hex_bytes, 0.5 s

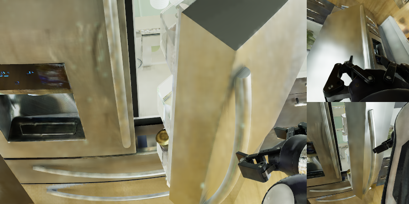R 195 797 371, -37 75 55, -84 -1 -55, 88. Camera 1414, 0 87 50, 100 0 0

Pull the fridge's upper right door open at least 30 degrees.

8307FA7B380A7FE7FE000
